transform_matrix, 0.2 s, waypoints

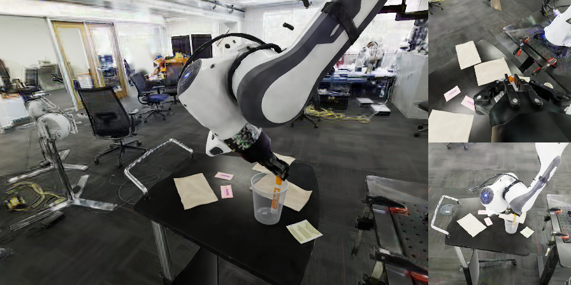R 440 41 129, -40 -51 -76, -80 60 2, 17. Camera 370 540 443, 41 -81 -42, -90 -43 -5
matrix: -0.453 -0.796 -0.401 0.440 -0.613 0.605 -0.508 0.041 0.647 0.016 -0.762 0.129; gripper: 0.017

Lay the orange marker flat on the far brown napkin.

matrix: -0.464 -0.793 -0.395 0.439 -0.613 0.610 -0.502 0.044 0.639 0.009 -0.769 0.152; gripper: 0.000
